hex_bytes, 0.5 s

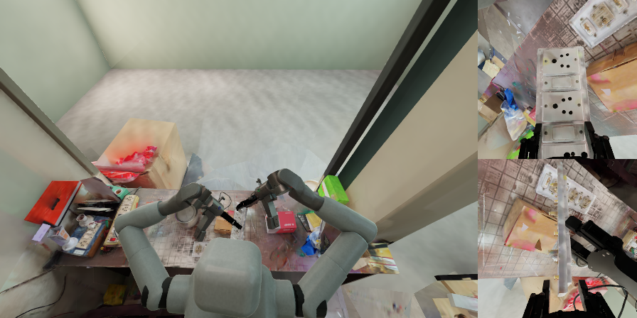R 9 817 395, -53 85 3, -77 -47 -43, 38. L -23 883 344, 50 86 -7, -63 41 66, 56. Camera 1102, -1 76 65, 100 1 0

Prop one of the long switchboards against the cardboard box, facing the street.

8067F28737FE7F37EBE957FE7FE7FD800800800639
